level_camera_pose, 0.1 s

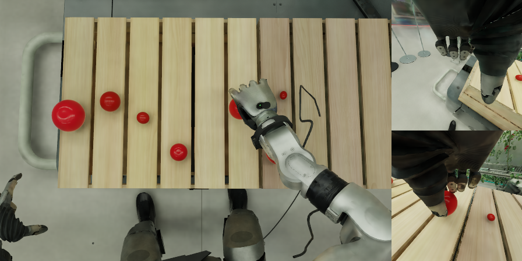R 102 781 141, 0 100 -2, 42 -2 -91, 42, tips -9 -78 136, -11 -137 139, 3 -89 86, 15 -87 85, 32 -94 83. L -307 730 -57, 42 90 8, -47 13 87, 93, tips -9 50 135, -13 165 126, 9 88 86, 22 90 84, 38 96 78. Camera 1105, 1 99 12, 100 -1 0
R526695285500600498542498409042t500500500i500500500m500500500r500500500l500500500 L423683236542590508453513587093t500500500i500500500m500500500r500500500l500500500

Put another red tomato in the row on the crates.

R527694277499600498540498408000 L423683236542590509453513587093
